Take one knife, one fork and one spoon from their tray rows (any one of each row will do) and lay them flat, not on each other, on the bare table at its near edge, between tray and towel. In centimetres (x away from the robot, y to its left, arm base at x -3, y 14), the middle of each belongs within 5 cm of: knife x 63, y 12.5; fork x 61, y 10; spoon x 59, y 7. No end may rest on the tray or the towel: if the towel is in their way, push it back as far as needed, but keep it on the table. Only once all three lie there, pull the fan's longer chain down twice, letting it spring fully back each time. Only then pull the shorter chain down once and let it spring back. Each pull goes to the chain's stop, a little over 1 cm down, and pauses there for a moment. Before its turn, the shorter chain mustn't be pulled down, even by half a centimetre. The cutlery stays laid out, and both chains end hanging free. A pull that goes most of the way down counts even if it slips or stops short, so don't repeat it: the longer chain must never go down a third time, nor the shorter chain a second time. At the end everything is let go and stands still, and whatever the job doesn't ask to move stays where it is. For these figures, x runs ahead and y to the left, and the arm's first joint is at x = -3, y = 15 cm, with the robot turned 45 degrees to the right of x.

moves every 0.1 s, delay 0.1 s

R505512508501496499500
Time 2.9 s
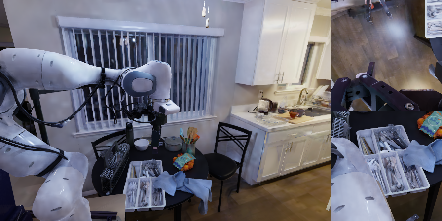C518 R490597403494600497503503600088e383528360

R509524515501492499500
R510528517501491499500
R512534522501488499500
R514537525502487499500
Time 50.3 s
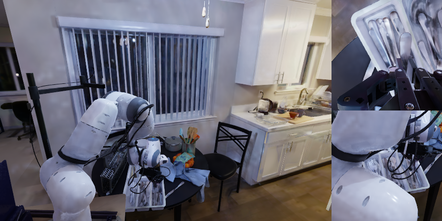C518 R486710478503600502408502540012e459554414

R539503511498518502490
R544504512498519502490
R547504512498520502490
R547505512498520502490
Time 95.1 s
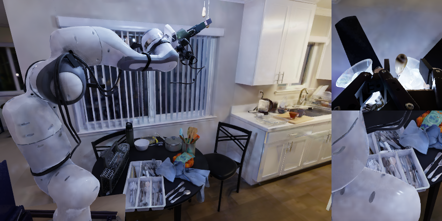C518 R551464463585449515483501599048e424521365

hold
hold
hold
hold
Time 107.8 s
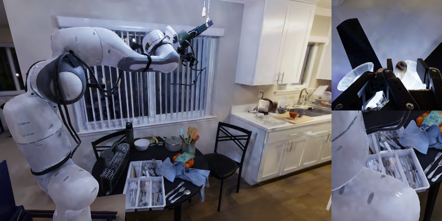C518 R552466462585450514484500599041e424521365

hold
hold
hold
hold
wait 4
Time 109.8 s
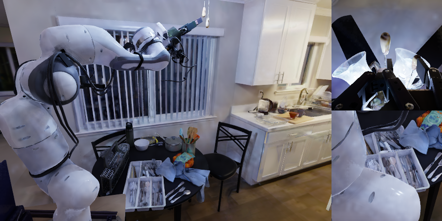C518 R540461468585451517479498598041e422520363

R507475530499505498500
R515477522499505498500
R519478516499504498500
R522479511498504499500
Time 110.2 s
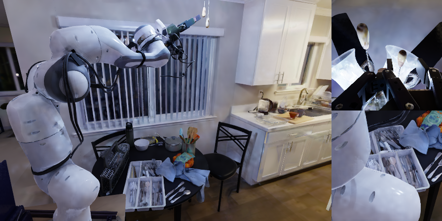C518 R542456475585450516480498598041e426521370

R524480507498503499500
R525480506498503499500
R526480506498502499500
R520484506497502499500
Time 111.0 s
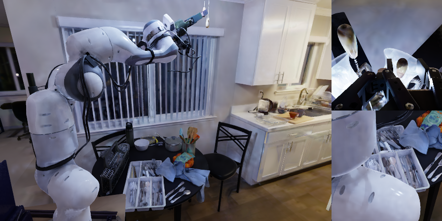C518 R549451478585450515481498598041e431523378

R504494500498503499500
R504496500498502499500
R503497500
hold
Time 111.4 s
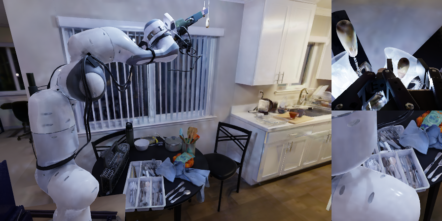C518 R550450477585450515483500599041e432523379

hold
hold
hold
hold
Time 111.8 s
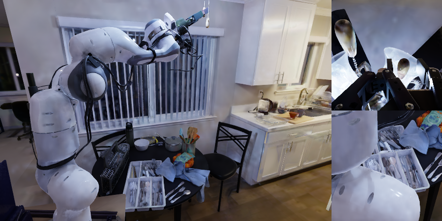C518 R550450478585449515483500599041e433523380

hold
hold
R499501499500500500460
R499501499500500500460
R499501499500500500463
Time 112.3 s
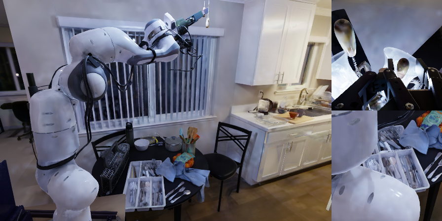C518 R550450478585449515483500599029e433523380

R499501499500500500472
R499501499500500500481
R499501499500500500485
R499501499500500500485
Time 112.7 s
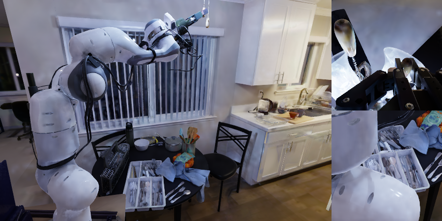C518 R550450478585449515483500599016e433523380

R499501499500500500485
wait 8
R501509501
R502517502
R503523503
R503527505
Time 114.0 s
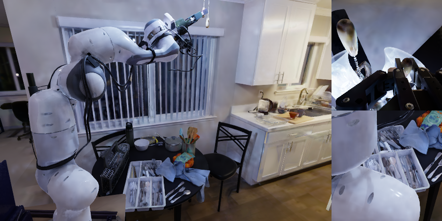C518 R550451477585449515483500599016e432523379

R503527506
R503523505
R504524506
R505527507
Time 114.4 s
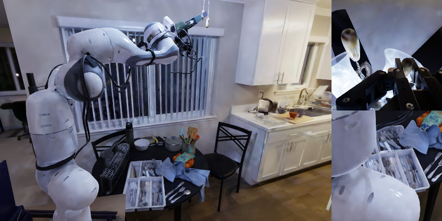C518 R550453477584448514483500599016e431523378

R507530508
R508533509
R509536510500499503490
R510537510500499504490
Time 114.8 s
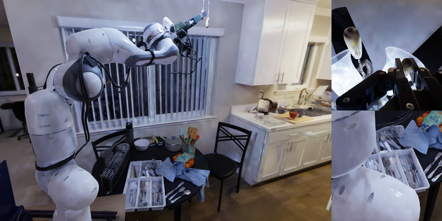C518 R549453476583447514484500599016e430522377

R510537511500499504490
R511537511500499504490
R511537511499499504490
R512537512499499505490
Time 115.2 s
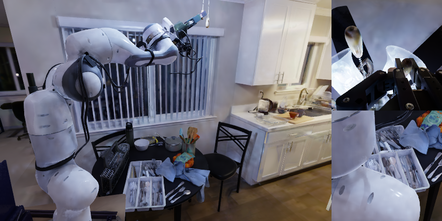C518 R548453476583446513484500599016e430522377

R512537512499499505490
R512537512499498505490
R512537512499498505490
R512537512499498505490
R512537512499498505490
R512537512499498505490
R511529511499498505490
R510521510499498505490
R510513509499498505490
R509506508499498505490
R508498507499499505490
R507490506499499504490
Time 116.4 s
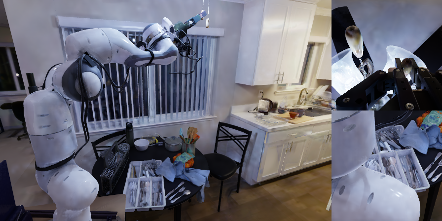C518 R548452476584447513484499599016e430522377

R508491506499499503490
R509495507
R511500508499499502525
R511502509500499502525
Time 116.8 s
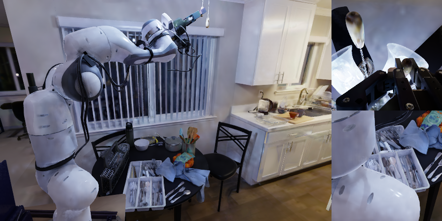C518 R548450475585448514483500599017e431523377

R511502509500499502525
R509501508500500501523
R505495505500500499514
R500491501500500499506
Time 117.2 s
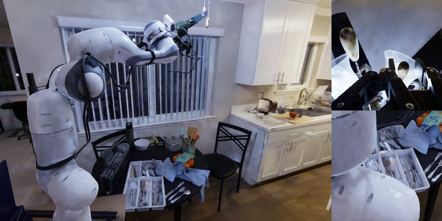C518 R551452478586451515483500599041e432523379

R498491498
R497493496
R498497497
R499501498
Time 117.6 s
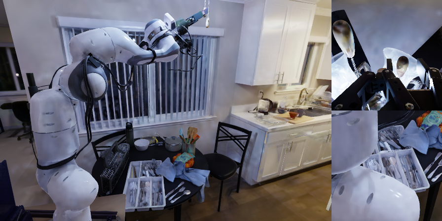C518 R550449478585449515483500599041e433523380

R499503499
R499503499
R499503499
R499503499
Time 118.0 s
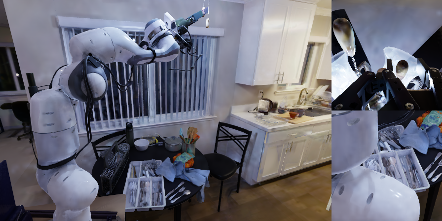C518 R550449478585449515483500599041e433523380

R499503499
R499503499
R499503499
R499502499
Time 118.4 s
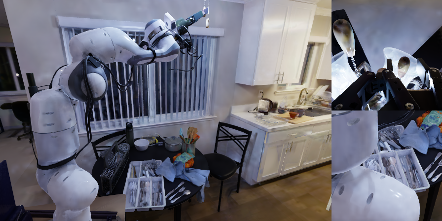C518 R551450478585450515483500599041e433523380

R499501498
R498500498
R498500498
R498500498
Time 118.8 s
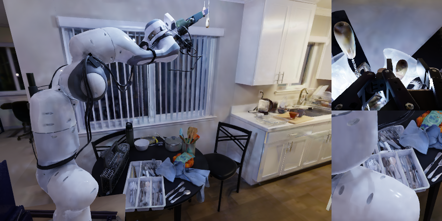C518 R550450478585450515483500599041e433523380

R499500499
hold
hold
R490505500
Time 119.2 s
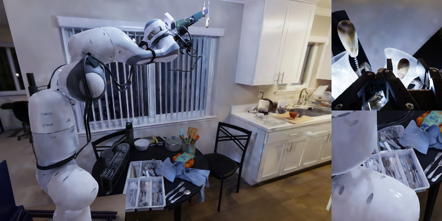C518 R550450477585450515483500599041e432523379

R480511498
R470515495
R463517492
R458520489
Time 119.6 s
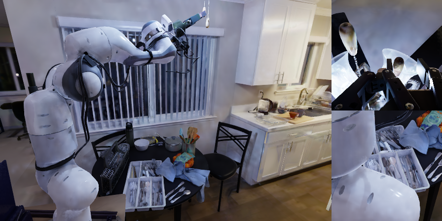C518 R544455478586452516482500598041e427522374

R456522487
R458522487502501497500
R468517488502501497500
R472514489502500497500
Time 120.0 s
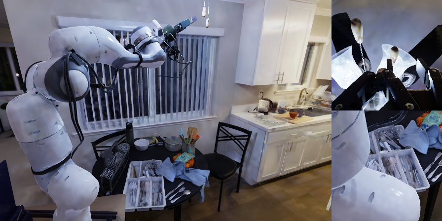C518 R534460476586452515483501599041e422521367

R477511490502500497500
R479509492502500497500
R481507493502500497500
R483504495502500497500
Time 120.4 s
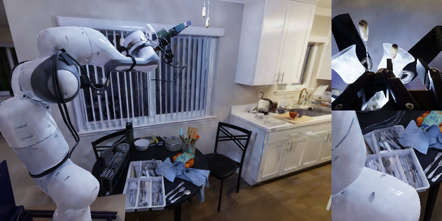C518 R528465474587453516483502598041e418520362

R485502495503500497500
R487501496503501496500
R488501496503501496500
R488501497503500497500
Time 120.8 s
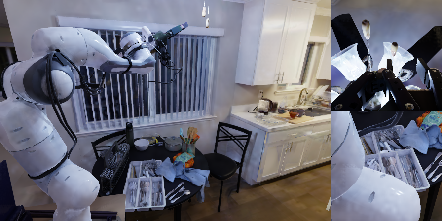C518 R525466473587452516483501599041e416520359

R490499498503500497500
R492497498503500497500
R494495498503500497500
R496495498503500497500
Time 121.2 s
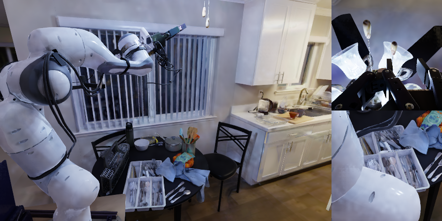C518 R523467473587452516483502599041e415521358

R497495499503500497500
R497495499503500497500
R498495500502500497500
R499497501
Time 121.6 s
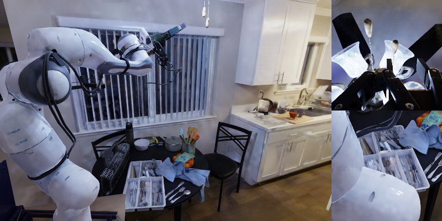C518 R523467472586451515483500599041e415521358

R500498501
hold
hold
hold
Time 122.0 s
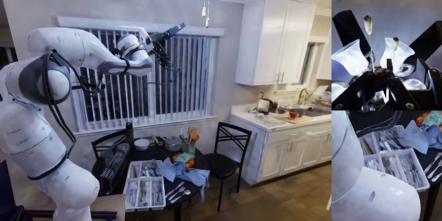C518 R522466472585450515483499599041e415521358

hold
hold
hold
hold
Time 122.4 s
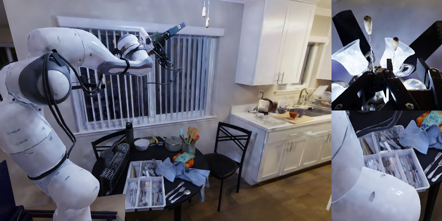C518 R522466472585450515483500599041e415521358

hold
hold
hold
hold
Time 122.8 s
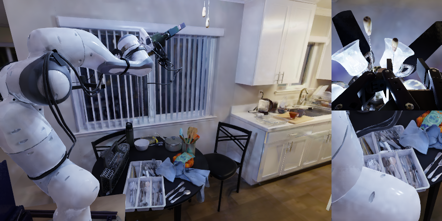C518 R523467472585450515483500599041e415521358

hold
hold
hold
hold
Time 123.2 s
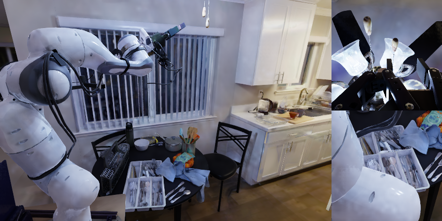C518 R523466472585450515483500599041e415521358

done
